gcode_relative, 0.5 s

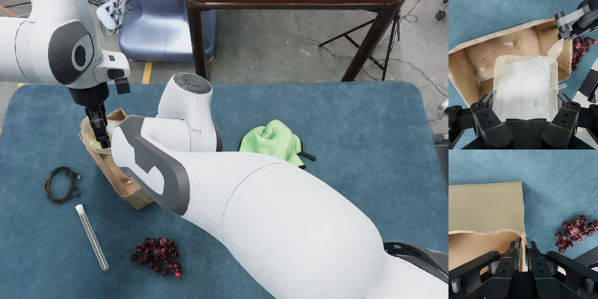R 475 141 153, -26 37 -89, -82 -57 0, 6. L 559 253 243, -35 6 -94, -87 -38 30, 72. Camera 252 -38 876, 39 0 -92, 1 -100 0

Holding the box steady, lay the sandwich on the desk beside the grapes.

T1 G91 G1 X1.1 Y-0.8 Z-0.1 A0.0 B0.4 C-0.2 S45.6
T2 G91 G1 X-0.3 Y0.4 Z0.7
